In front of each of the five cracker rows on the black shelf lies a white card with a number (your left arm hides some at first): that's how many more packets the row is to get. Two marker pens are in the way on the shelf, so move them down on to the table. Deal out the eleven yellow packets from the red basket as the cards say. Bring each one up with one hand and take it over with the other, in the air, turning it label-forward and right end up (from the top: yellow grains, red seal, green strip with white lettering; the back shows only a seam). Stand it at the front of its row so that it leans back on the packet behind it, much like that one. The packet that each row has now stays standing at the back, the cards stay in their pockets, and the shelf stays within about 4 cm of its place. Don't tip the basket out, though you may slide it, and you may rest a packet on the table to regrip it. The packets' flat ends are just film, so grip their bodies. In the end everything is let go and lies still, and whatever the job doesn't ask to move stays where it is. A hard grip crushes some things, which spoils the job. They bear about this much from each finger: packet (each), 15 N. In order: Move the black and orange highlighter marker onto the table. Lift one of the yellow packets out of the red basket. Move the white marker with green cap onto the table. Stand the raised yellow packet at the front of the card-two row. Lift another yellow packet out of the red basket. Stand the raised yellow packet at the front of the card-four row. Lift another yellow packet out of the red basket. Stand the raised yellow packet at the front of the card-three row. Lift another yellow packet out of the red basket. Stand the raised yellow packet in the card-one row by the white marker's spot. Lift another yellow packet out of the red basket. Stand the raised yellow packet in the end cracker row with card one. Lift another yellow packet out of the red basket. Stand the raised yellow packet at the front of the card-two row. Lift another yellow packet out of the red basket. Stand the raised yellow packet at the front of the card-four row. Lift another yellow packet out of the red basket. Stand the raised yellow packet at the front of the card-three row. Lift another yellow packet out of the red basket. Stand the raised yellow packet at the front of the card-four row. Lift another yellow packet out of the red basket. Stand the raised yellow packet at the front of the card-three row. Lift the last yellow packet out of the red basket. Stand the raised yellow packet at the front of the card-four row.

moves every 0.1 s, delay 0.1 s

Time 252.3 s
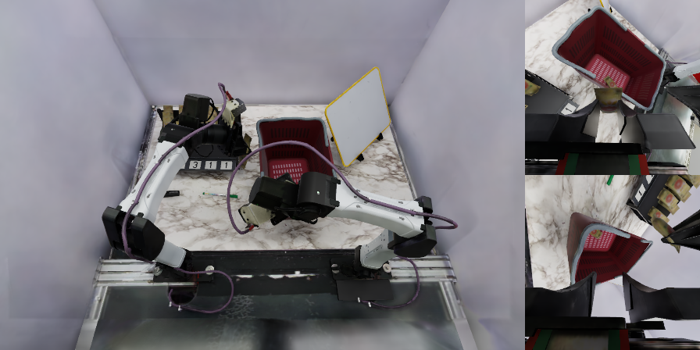C560 R517669337475583550459445572050 L488669375580550534553468422031

R518477503475553548500 L435544556500465516500
R516482505474554545500 L433542556500465516500
R514485505474554543500 L431543556500465515500
R510493511474556539500 L429542556501465515500
R507501514474557536500 L427541554501465514500
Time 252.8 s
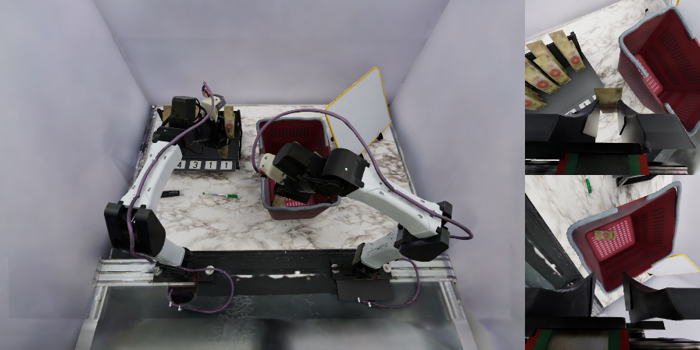C560 R527668341469584544542471586050 L465681394549560563585481451031

R503510521474559532500 L426539551502465514500
R500519526473560529500 L426537550503465513500
R494536536473561523500 L429538546502467512500
R489549544472561518500 L433539542502469511500
R483563549474558513500 L446534536501476509500
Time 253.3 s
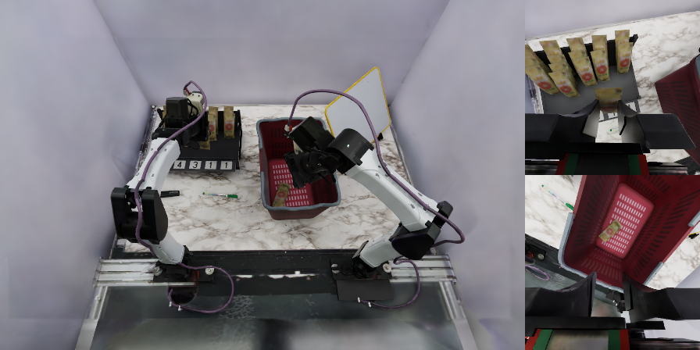C560 R532679351478591535593508537050 L444691409517560578598494484031

R480571551476555509500 L456529531500482507500
R478574548481547505500 L471523521499489505500
R477574546485541502500 L481519514498493504500
R479571539490533500500 L486512508499496504500
R481568533493527498500 L489508505499497503500
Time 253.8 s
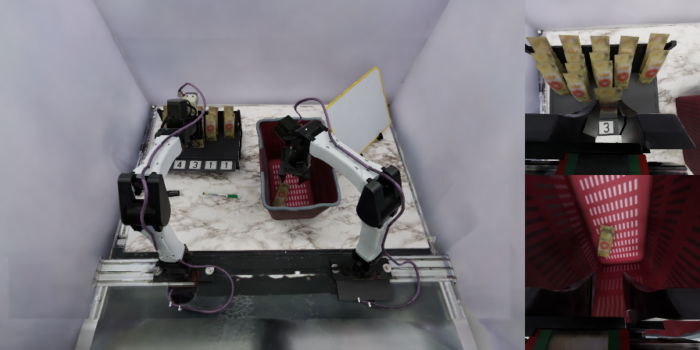C560 R527709364495599515599507485050 L438698415506561579600497495031

R487550524497519499500 L489509504498497503500
R492535518500513500500 L489510502497497503500
R498515513502508501500 L489510502497497503500
R501503509502506501500 L489510502497497503500
R502499508502504501500 L489510502497497503500
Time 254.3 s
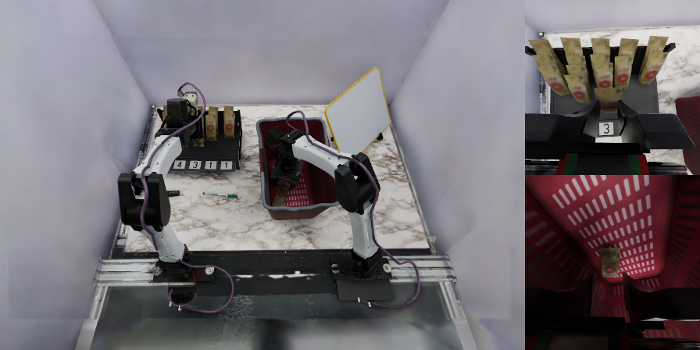C560 R523727369501600508595502469050 L438698415506560580600497495031

R503499507502504500500 L489510502497497503500
R503499507502504500500 L489510502497497503500
R504498506502504500500 L491509502498497503500
R504498506502504500500 L492504501499498502500
R504498506502504500500 L495498501
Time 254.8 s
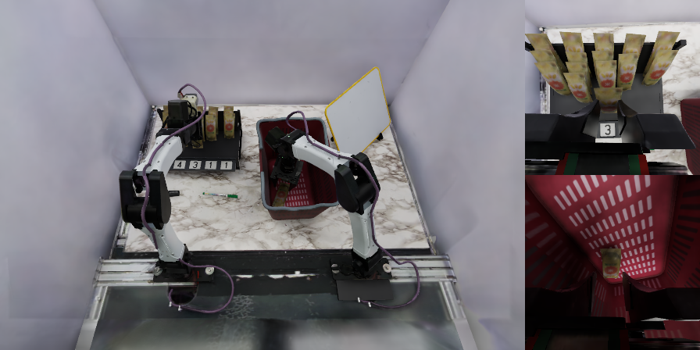C560 R523728369501600508595502468050 L436701416503562578600499498031

R503497507502503500500 L498496500
R503497506 L500496500
R502497504 L501498500
R500497503 L501498500
R499497502 L501498500
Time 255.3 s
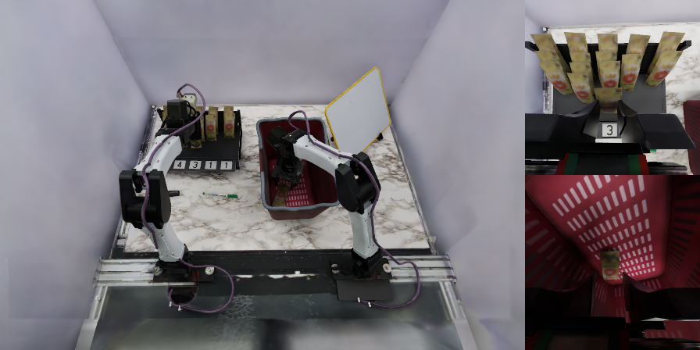C560 R524728370501600509594502465050 L435701416502562578600500498031

R499497502
R499497501
R498497501 L501501498
R498497501 L501501498
R498497501
R498497501
R498497501
R498497501
R499497501
hold
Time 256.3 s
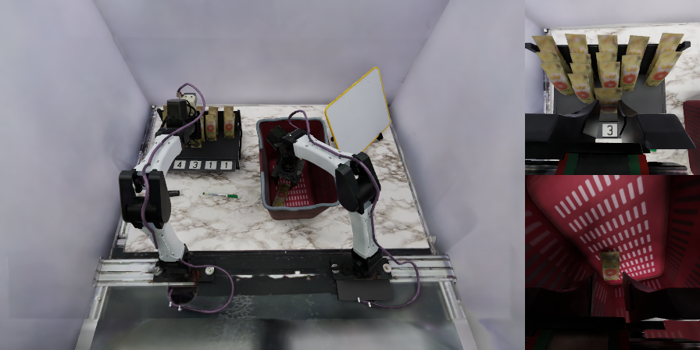C560 R524728371501600510594502465050 L435700416502562579600500498031

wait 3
R499504500500500501500 L503501503501502499500
R497508502 L505502508502503499500
R497518502500500502500 L505507516502504499500
R497528501 L504512523503504499500
R499534498498500501500 L503519524501504499500
